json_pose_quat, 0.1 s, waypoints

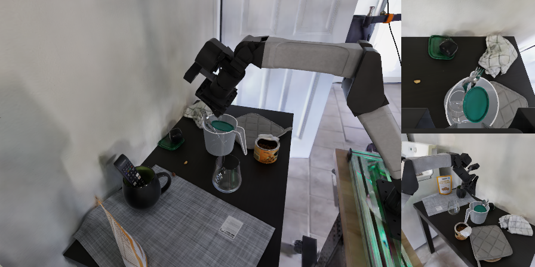R 519 -57 202, 51 -42 -75, -20 -91 38, 34. Camera 317 551 558, 34 -75 -57, -92 -39 -3
{"arm": {"position": [0.519, -0.057, 0.202], "rotation": [0.214, 0.934, -0.040, 0.283], "gripper": 0.034}}

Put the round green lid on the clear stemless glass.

{"arm": {"position": [0.523, -0.066, 0.177], "rotation": [0.231, 0.940, -0.031, 0.249]}}
